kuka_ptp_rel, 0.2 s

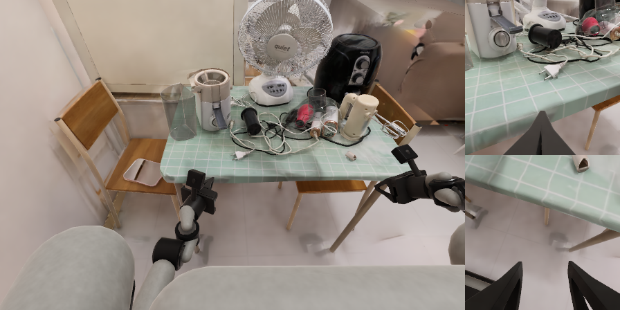R joints 26 48 30 -124 22 51 -38, 465 -390 84, 60 21 -77, 33 -94 0, 41. L joints 32 22 -6 -117 5 -4 -14, 497 119 70, 91 -39 -13, -39 -92 0, 0. Torso joints 696. Base. Camera 63 59 632, 70 0 -72, -1 -100 0

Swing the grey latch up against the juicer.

R: GRIP(40.4)
SET_base({forward 10.5, left 0.4, turn_left 0.00})
